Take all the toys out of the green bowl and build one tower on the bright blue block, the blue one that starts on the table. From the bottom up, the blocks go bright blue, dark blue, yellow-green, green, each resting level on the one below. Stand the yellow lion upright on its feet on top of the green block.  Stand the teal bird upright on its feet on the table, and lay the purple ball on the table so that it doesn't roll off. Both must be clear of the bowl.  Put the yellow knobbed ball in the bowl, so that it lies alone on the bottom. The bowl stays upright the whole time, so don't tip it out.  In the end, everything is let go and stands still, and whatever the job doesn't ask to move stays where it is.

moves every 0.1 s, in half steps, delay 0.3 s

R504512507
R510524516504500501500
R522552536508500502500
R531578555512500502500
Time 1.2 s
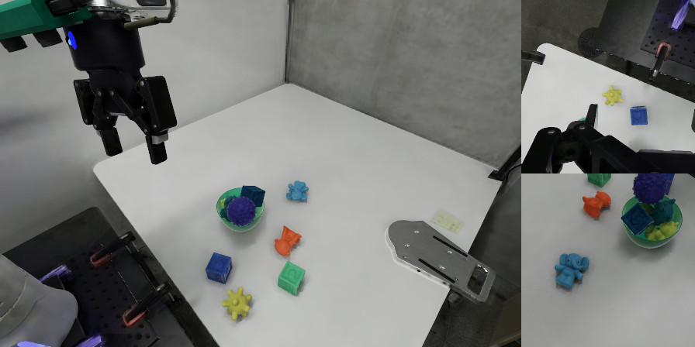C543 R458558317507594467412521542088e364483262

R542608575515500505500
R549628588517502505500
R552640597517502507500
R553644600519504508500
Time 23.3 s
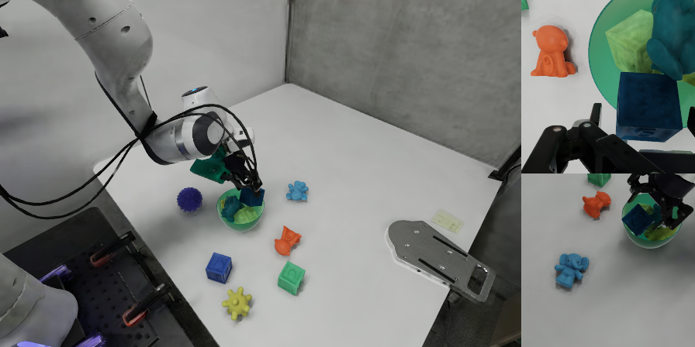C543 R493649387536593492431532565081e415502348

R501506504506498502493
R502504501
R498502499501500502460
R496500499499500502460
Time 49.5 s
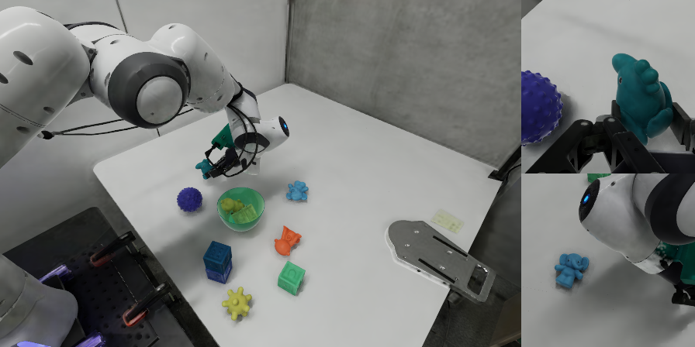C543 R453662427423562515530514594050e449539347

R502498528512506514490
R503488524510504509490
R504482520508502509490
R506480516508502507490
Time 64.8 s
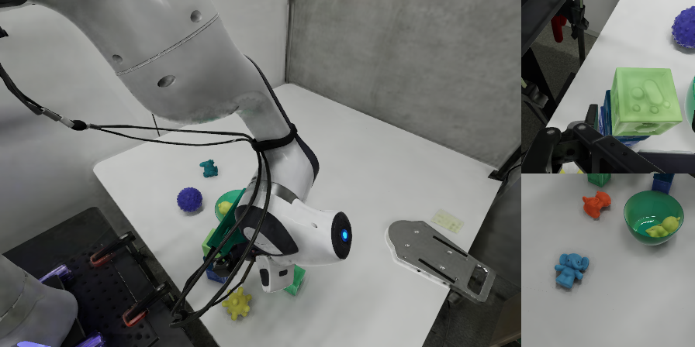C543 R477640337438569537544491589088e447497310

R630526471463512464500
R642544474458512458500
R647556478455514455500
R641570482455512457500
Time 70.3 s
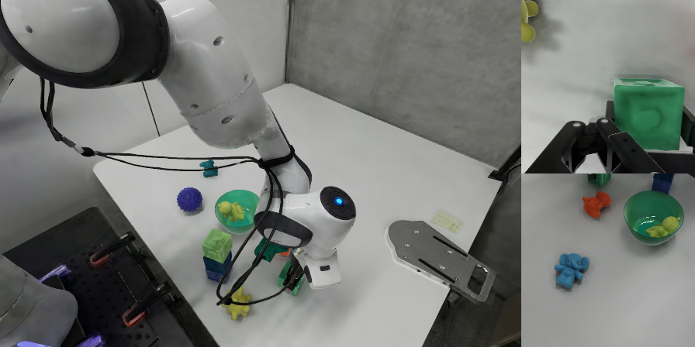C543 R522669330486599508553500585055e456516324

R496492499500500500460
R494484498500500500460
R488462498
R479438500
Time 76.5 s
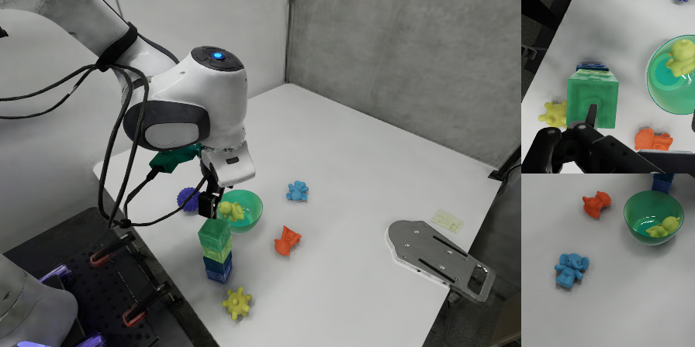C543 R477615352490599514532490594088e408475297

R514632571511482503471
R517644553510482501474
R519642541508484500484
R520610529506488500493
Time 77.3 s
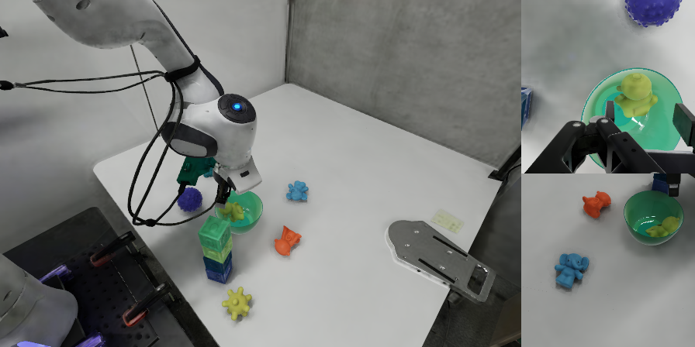C543 R475640376482595526517477596059e422487326

R510490501
R506490500
R504490499
R502492499
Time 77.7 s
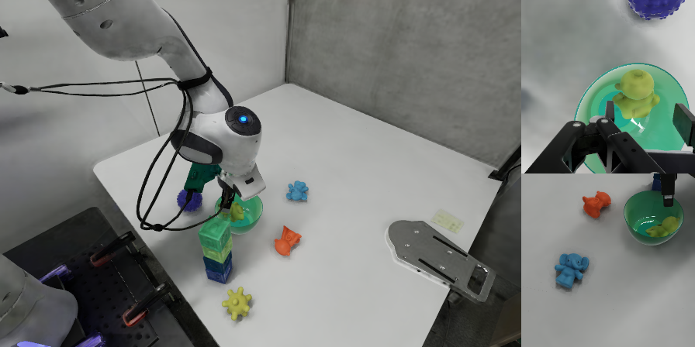C543 R477644378482594527516475596059e426491330

R501492498
R499492498
R498492499
R496494499
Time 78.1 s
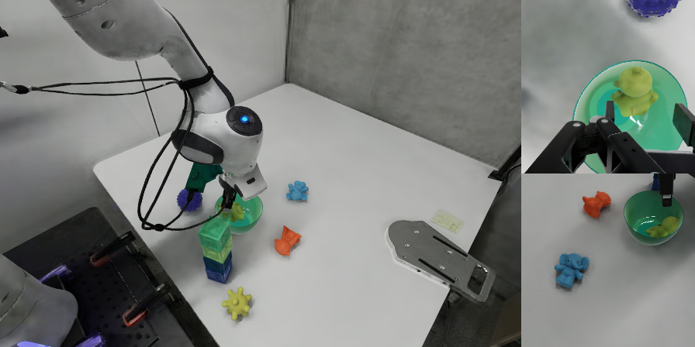C543 R478644378482594528516475595059e426491329

R496496499
R495498496
R495500496
R495500494
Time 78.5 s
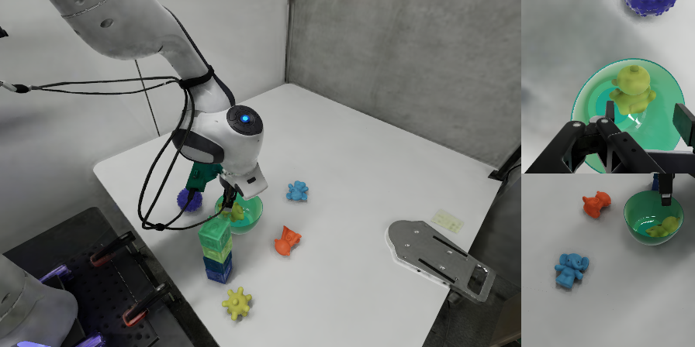C543 R478643378482594529516474595059e426491329

R495500496
hold
hold
hold
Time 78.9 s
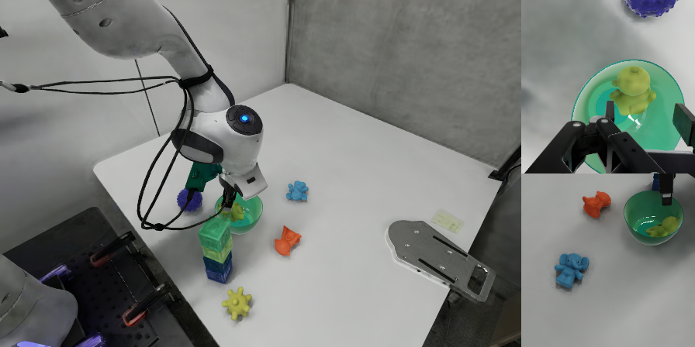C543 R478643378482594529516474595059e426491329

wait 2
R504508507
R506516514
R502532520498498499500
R501548525
R502564528
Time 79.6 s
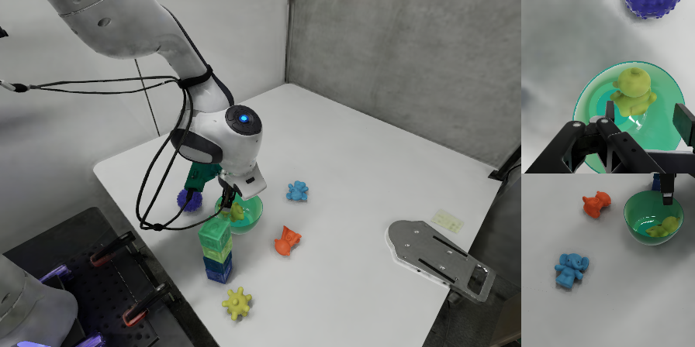C543 R477643378482594529516474595059e426491329

R504578528
R509580526
R511576524
R511568520
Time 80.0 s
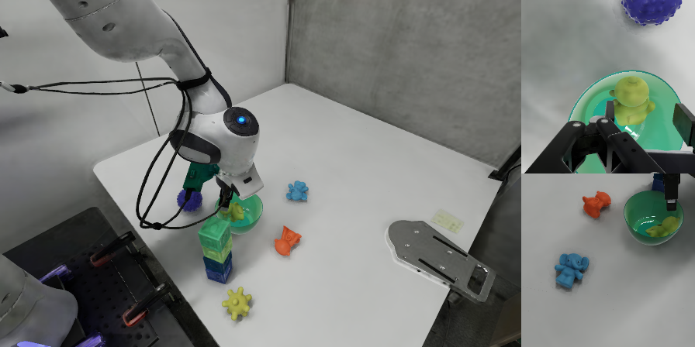C543 R475646381481594528515475596059e427492331

R512560516
R509552511
R510546509
R510538507
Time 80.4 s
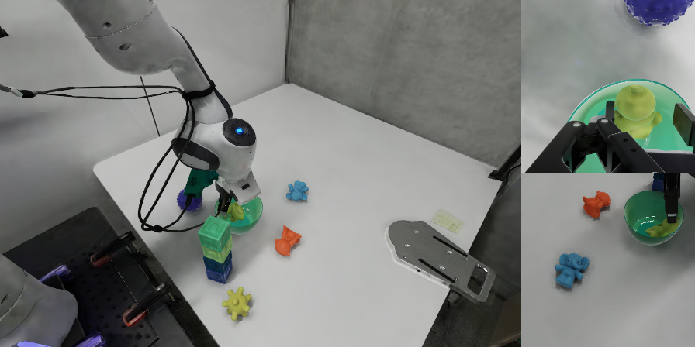C543 R473654383481594527515475596059e430497335

R510532507
R512528508
R514524508
R515522507
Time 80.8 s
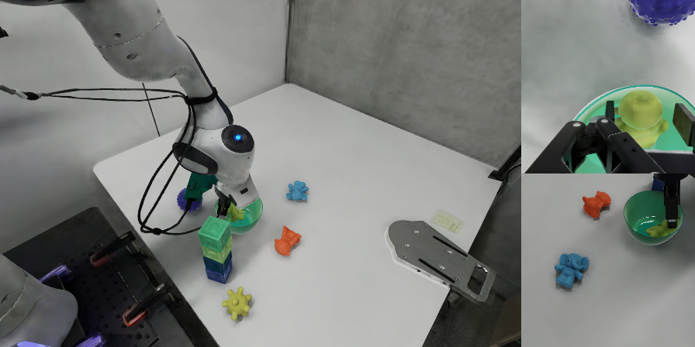C543 R472658383481594527515475596059e432500337

R515520507
R515520507
R513520506
R511520503
R508516502
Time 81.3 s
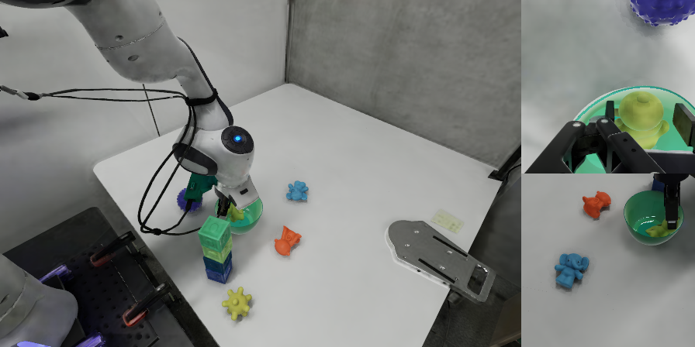C543 R472659383481594528515475596059e432501338

R506510502498498499460
R504502501500498500460
R502498501500498500460
R498494499500498500460
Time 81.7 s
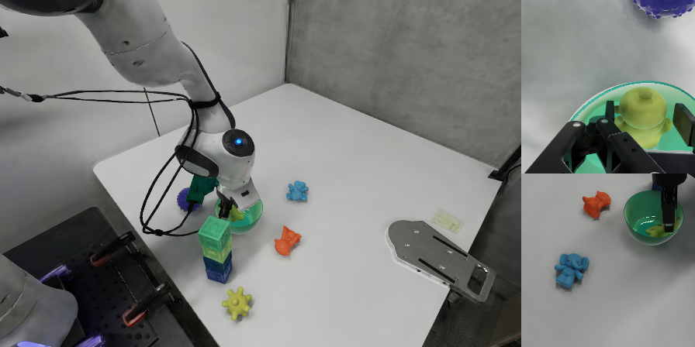C543 R474661384482594528515475596058e433503339

R497494497500500500461
R497496497500500500463
R495488494500500500462
R496482493500500500462
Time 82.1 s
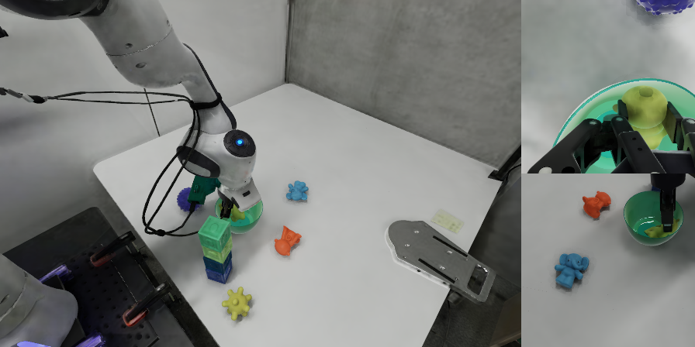C543 R474662384482594528515475596038e433503339

R494462486497498503490
R491442481494496505490
R488408478484494512490
R480380477476492518490
R476354476463486524490
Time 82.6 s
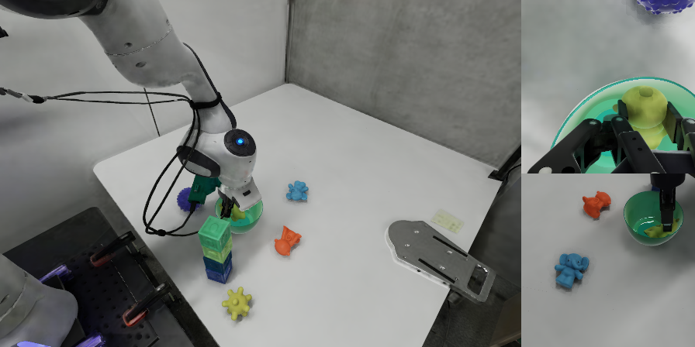C543 R475661384482595527514475596038e433502339

R470340474453484530490
R475332459446482532490
R483330447443482531490
R491330426441480530490
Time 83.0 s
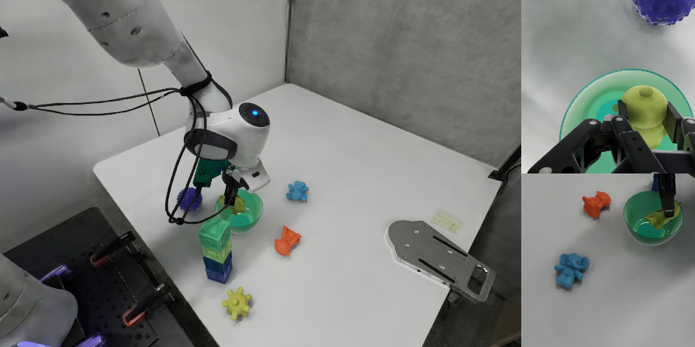C543 R475647382473595514507488599038e427495335

R495332413439480529490
R500344398437478529490
R500356389437478529490
R502390377437478527490
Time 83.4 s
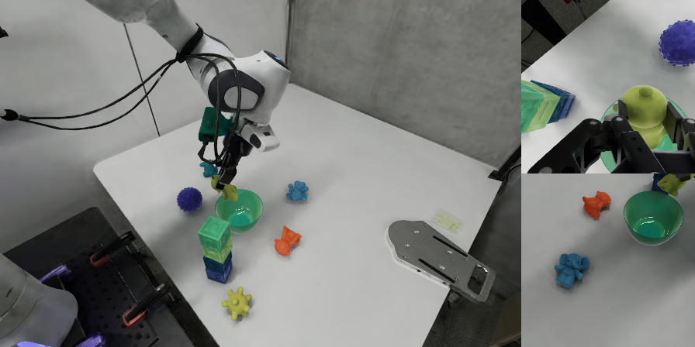C543 R472622374457589486494513599038e422490330

R504422370437478527490
R507466379447480524490
R508498392454484520490
R508514425468490515490
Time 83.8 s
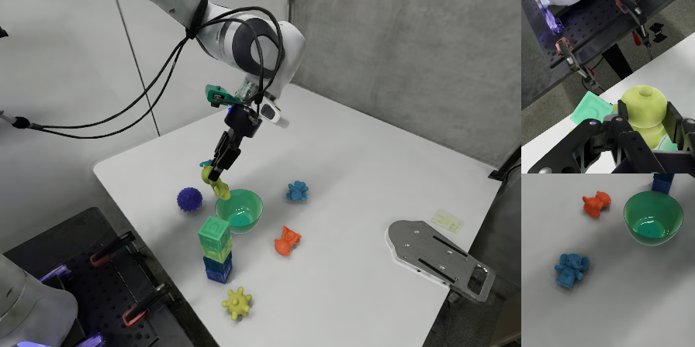C543 R472601357448574457477537590038e423489329

R509514450476494510490
R508504473484496506490
R507490485489496501490
R506482494492498500490
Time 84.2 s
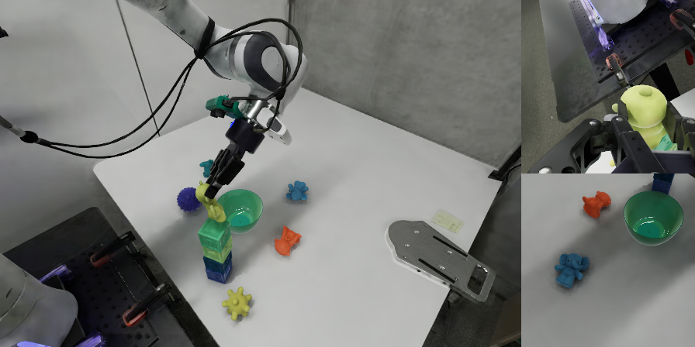C543 R472602343446559440467550580038e426493333

R506478495494498500490
R506478495494498500490
R504480493492498500490
R504484495494500500490
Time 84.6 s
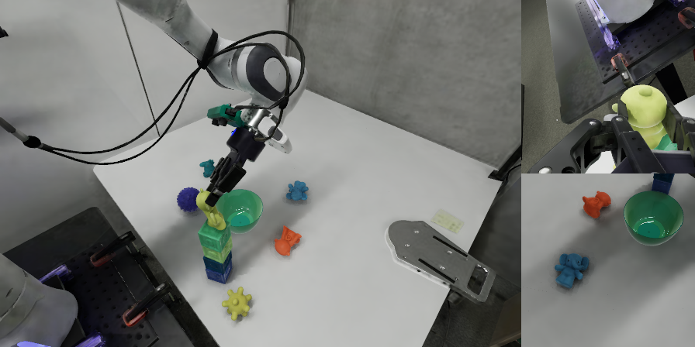C543 R472604341446557438465551578038e427495335

R501490496
R501496498
hold
hold
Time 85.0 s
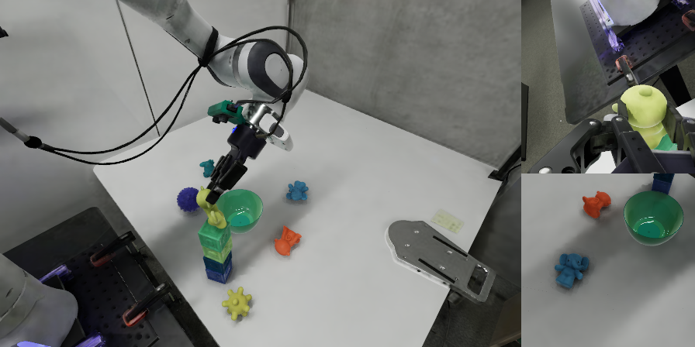C543 R473602341446555437464553577038e427495335

hold
hold
hold
hold
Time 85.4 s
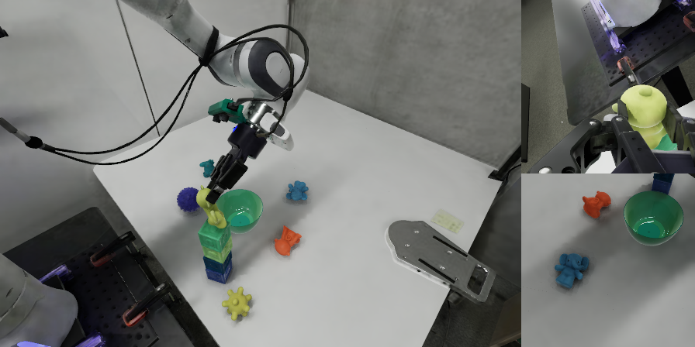C543 R473601340445555437464553577038e427495335

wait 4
R499502502498498501490
R499504502497498503490
R500514500494496506490
R500522500491494510490
R500532500490494512490
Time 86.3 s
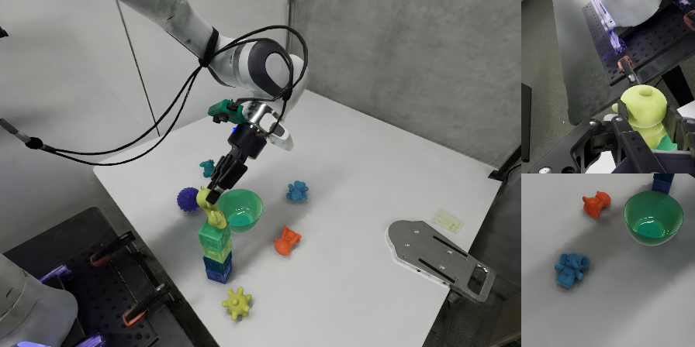C543 R473602340446554436465554576038e427496335

R500538500492492512490
R502536501495494509490
R504530501500496508490
R503518503502496507490
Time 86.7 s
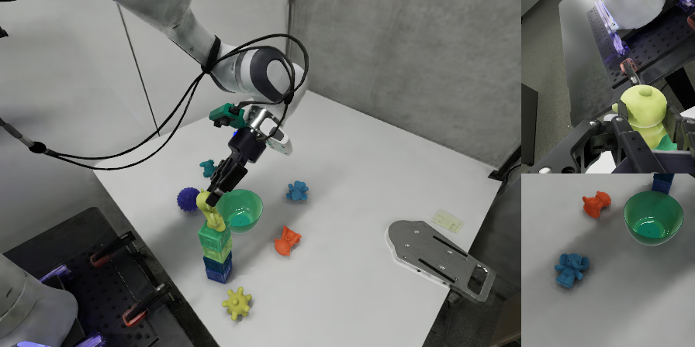C543 R472604340445550433463557573038e428499338

R503510503505498506490
R501504504505498506490
R501502502505498506490
R499502502505498506490
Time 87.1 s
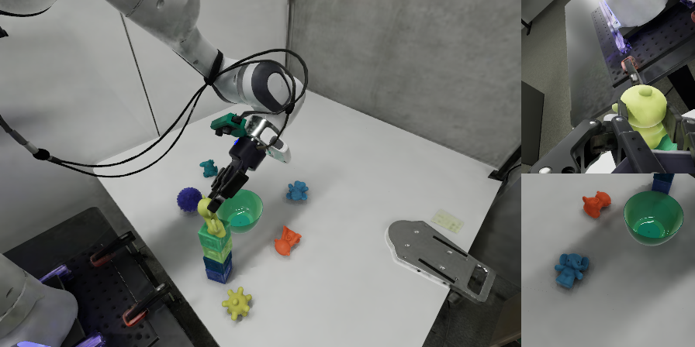C543 R472608340445547431460558571038e430503341

R499502502505498506490
R499502502505500504540
R500502500503500503540
R501502498501500502540
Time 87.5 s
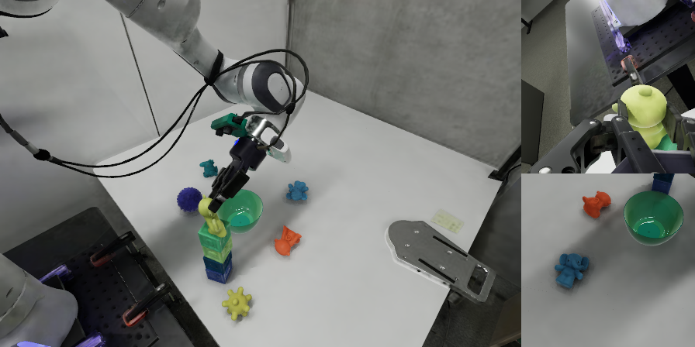C543 R472609340445547431460558571038e430503342

R500500500502500501536
R503496505500500500528
R506492508500500500519
R518482516501502498510
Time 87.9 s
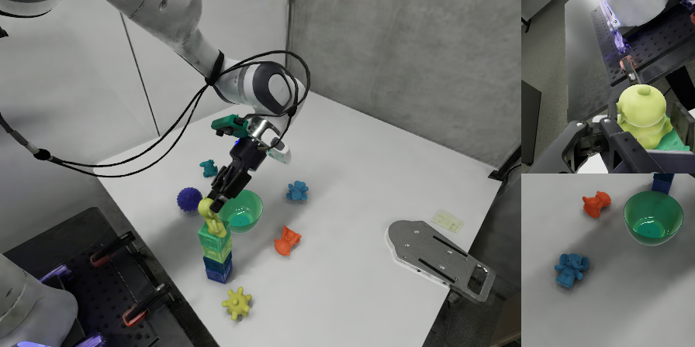C543 R472609340445547431458556572060e431503341

R530474524
R559472514506512494505
R582474504512520489505
R608490474520534481505
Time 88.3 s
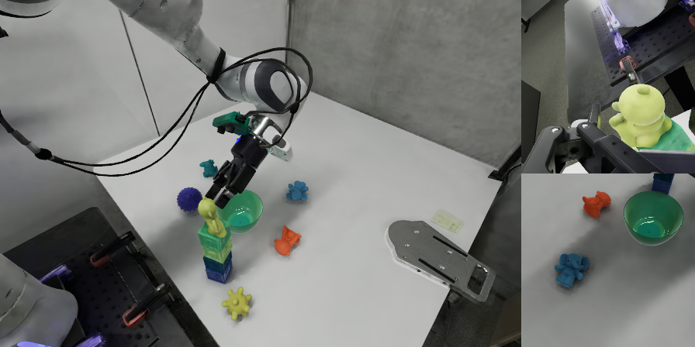C543 R474607342444547432459556572083e431503341

R621502451526546477500
R610536435533554473500
R593566428536558469500
R551606430538560465500
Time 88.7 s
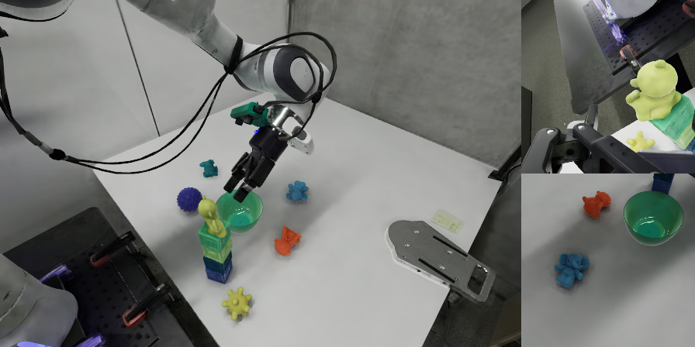C543 R485603341442554440469554578088e436504337

R512634433538560465500
R478652435536560465500
R457656435536560465500
R451654433536560465500
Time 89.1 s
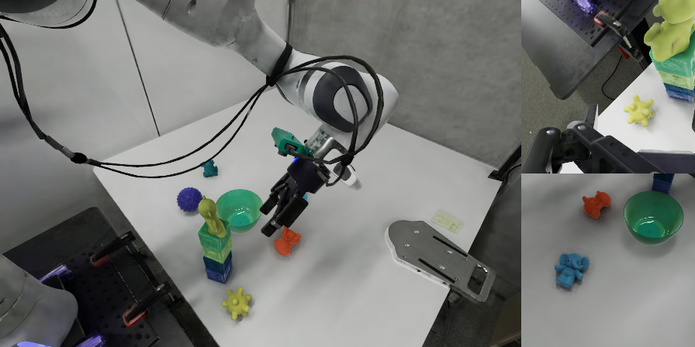C543 R501613328437571469501541591088e444503328

R450650430536560463500
R456632439531554468500
R460616446526548470500
R471584464515536477500
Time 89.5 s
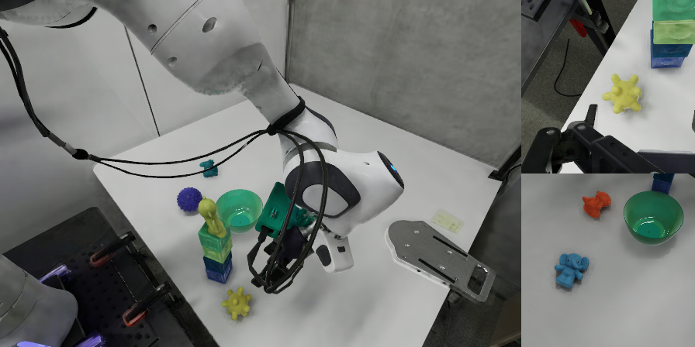C543 R499638318445583500533522592088e447502321

R480562477509524484500
R489534488502514488500
R497518495498508491500
R500508494498506493500
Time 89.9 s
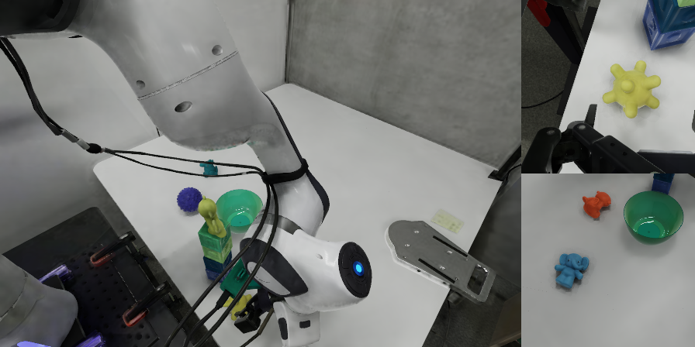C543 R493655310457587524554504584088e452503315

R500504492498506493500
R499504489496506493500
R499504489496506493500
R497502491497504495500
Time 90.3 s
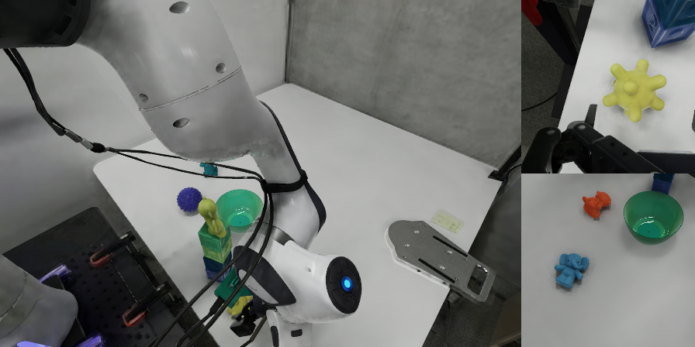C543 R493658311459587526557501582088e453504314

R494498494
R496496499
R498492499
R499492502
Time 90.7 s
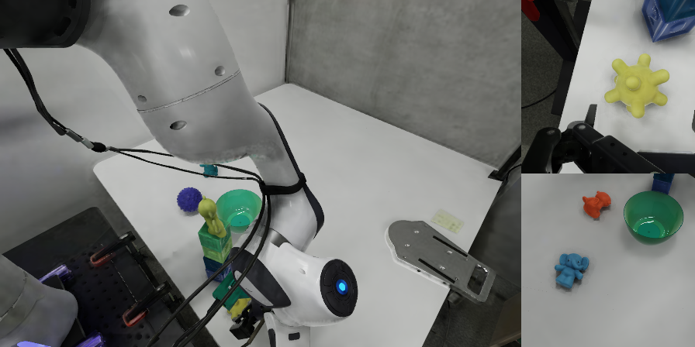C543 R493659309462589526558501581088e453504314

R499492502
R499496502
hold
hold
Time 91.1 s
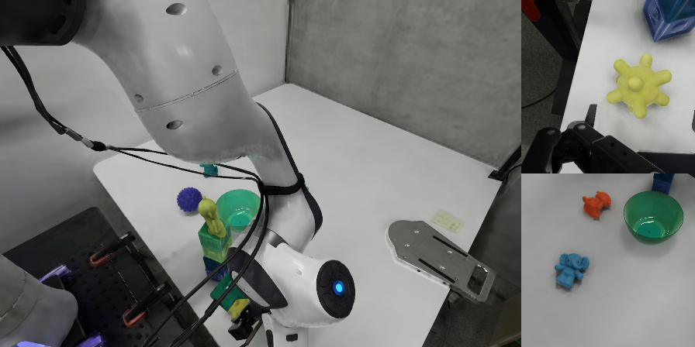C543 R493659309463589526559501581088e453503314

hold
R501502496
R501502496
hold
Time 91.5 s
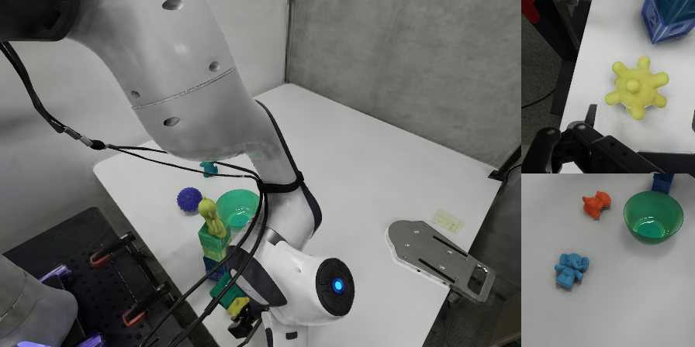C543 R492658310463589527559500581088e452503314

hold
hold
hold
R503510503
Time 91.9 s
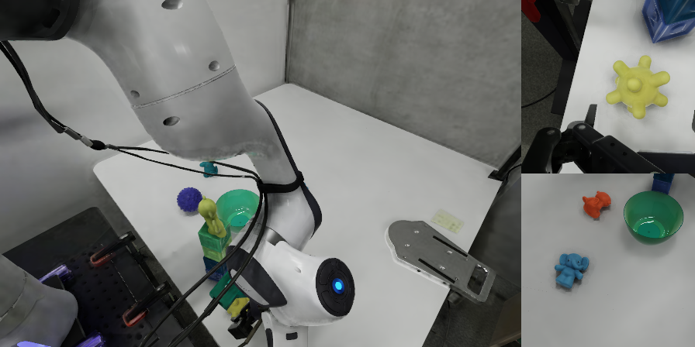C543 R492658309463589526559501581088e452503314

R506516506
R501532511
R493546515
R488558517
R486566519
R485560516
R484552512
R491538510
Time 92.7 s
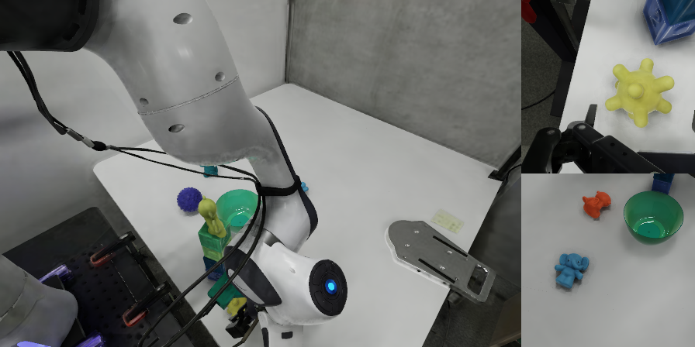C543 R491663311463589526559501581088e453505315

R496528507
R502518507
R504512507
R506510506
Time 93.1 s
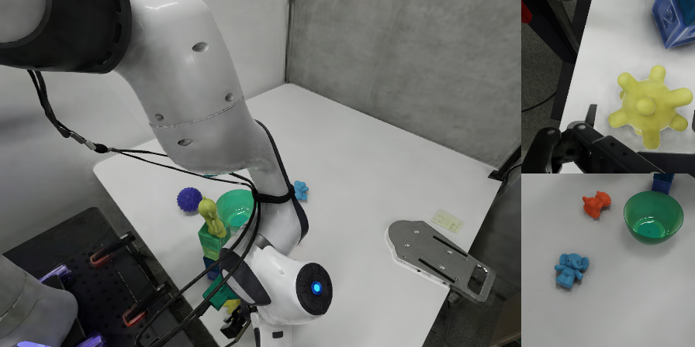C543 R487669312462589525558502581088e455509317

R506510506
R506510506
R506510506
R505510506
R505508504
R506506500
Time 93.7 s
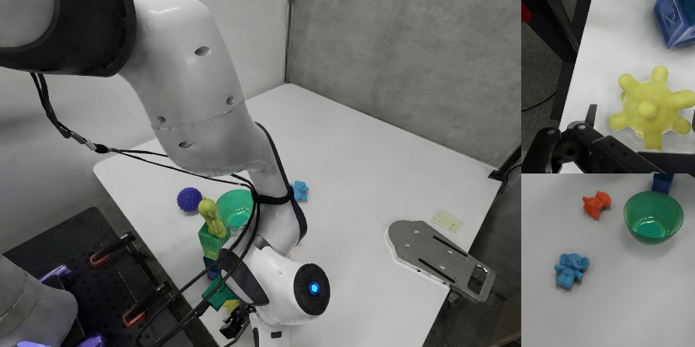C543 R487670312462589525558502581088e456510317

R504502499
hold
R499498502500500500495
R499498502500500500495
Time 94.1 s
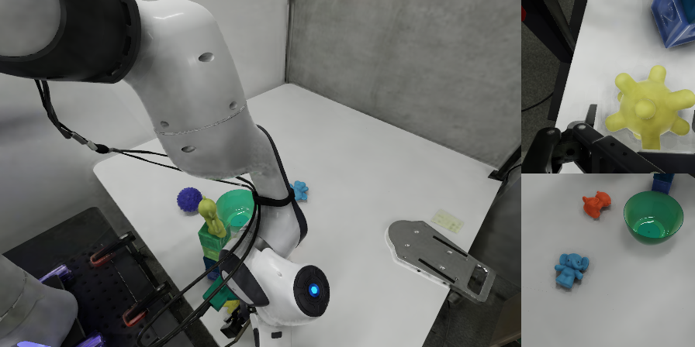C543 R487671313463589526559501581088e457510317

R499496502500500500460
R500494500500500500460
R500494500500500500460
R500494500500500500460
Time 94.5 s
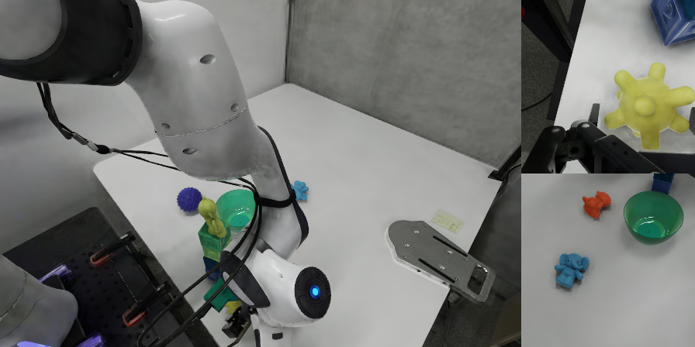C543 R488671313463589526559501581083e457511316

R498494499500500500460
R498494499500500500460
R496486499500500500460
R496480499500500500460
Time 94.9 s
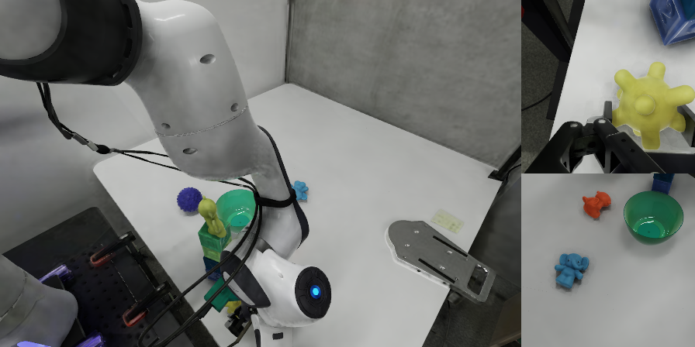C543 R488671313463589526559501581063e457511316

R499460504
R502440509498498499490
R517412526495498496490
R527388542494498494490
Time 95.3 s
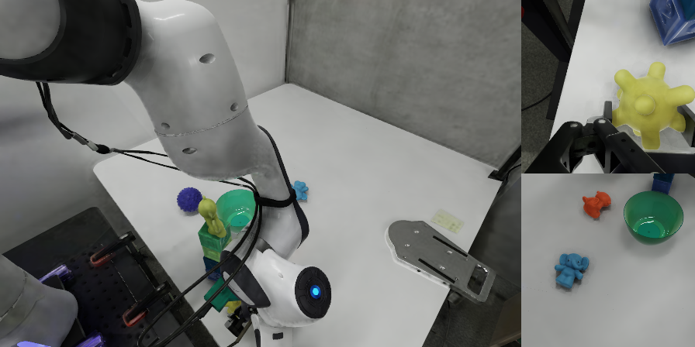C543 R488671313463589526559500581063e456510316

R544370568490498493490
R555360586488498490490
R565358595486498490490
R573362597485498489490
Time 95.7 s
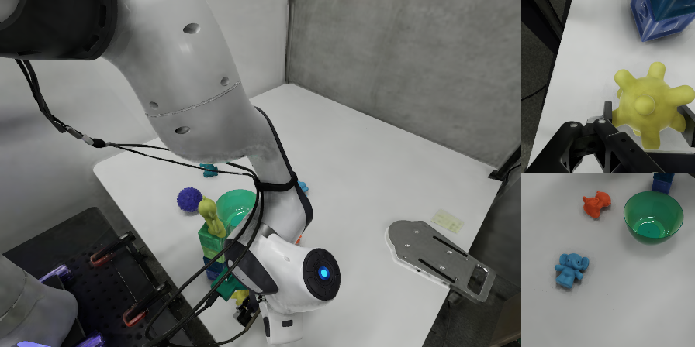C543 R495663316467591525558498582063e452505317

R576370594485498489490
R575376590485498489490
R548402590485498489490
R523424590483498488490
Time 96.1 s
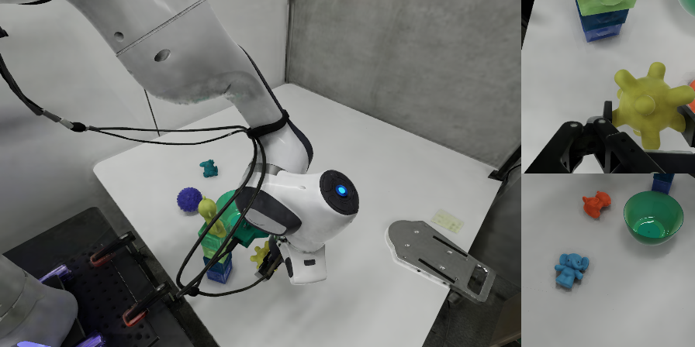C543 R507644332475595520556497583063e442496319

R472464594483498488490
R435496597481498488490
R401526599480498483490
R376544598481498482490
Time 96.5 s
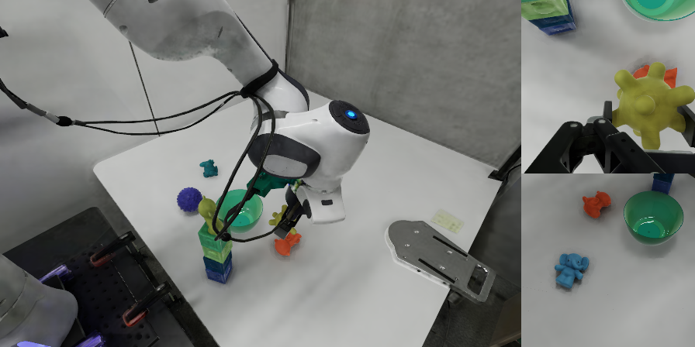C543 R517631347483597515554497584063e436493322

R367554595482498482490
R368556590484498483490
R391554569486498485490
R415554552487500488490
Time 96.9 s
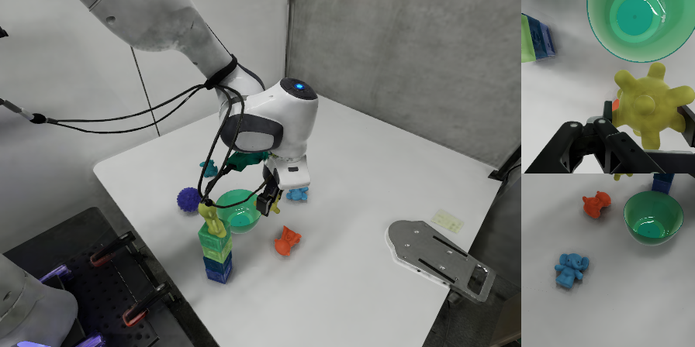C543 R505635365491599507552499585063e428493330

R450546527490500491490
R474538509494502494490
R491522495495502496490
R498508493
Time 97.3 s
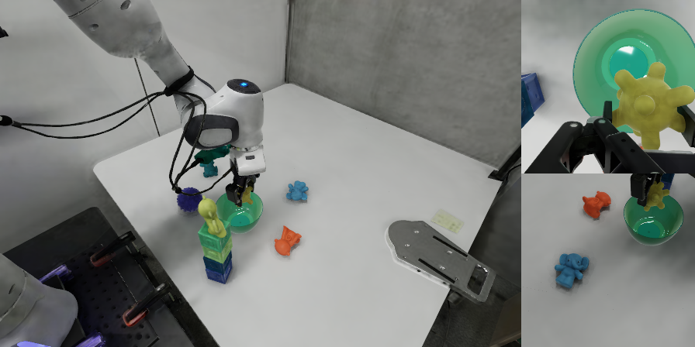C543 R488643379497600502551500586063e421494337

R499500496
R499496498
R499496498
R499496498
